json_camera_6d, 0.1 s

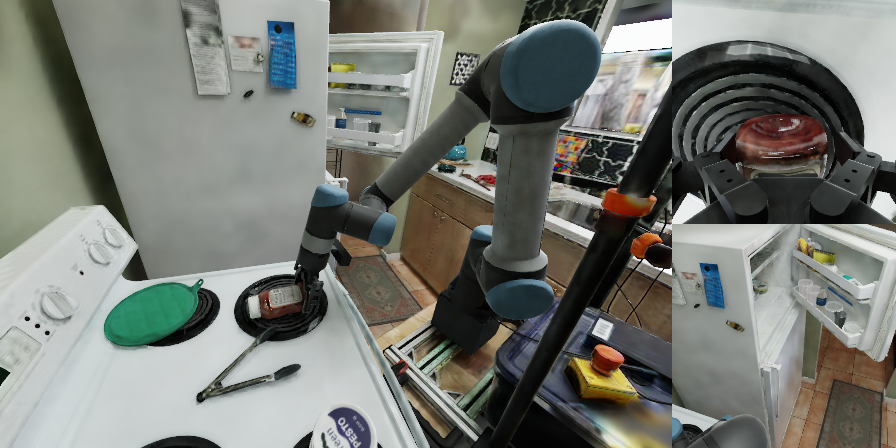R -90 192 700, -27 90 35, 37 43 -82, 85. Camera 531, 6 -89 -45
{"arm": {"position": [-0.090, 0.192, 0.700], "rotation": [0.889, 0.097, 0.447, 0.366, 0.434, -0.823], "gripper": 0.085}}

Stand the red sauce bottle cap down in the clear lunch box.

{"arm": {"position": [-0.090, 0.192, 0.700], "rotation": [0.888, 0.098, 0.449, 0.368, 0.434, -0.823], "gripper": 0.081}}
